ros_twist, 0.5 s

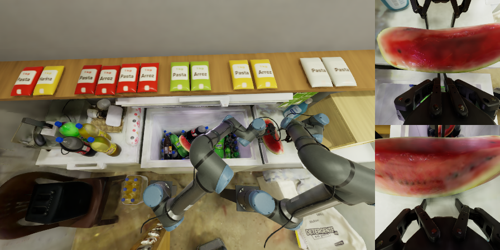R 462 -594 532, -3 27 -96, 99 13 0, 80. L 439 -425 544, 5 -42 -91, -99 -12 0, 10. Camera 64 91 1627, 38 4 -92, 6 -100 -2

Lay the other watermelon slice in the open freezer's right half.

right_twist: {linear: {x: 0.001, y: 0.000, z: -0.006}, angular: {x: 0.00, y: 0.00, z: 0.00}}
right_gripper: {position: 0.080}
left_twist: {linear: {x: 0.000, y: 0.000, z: 0.000}, angular: {x: 0.00, y: 0.00, z: 0.00}}
left_gripper: {position: 0.009}
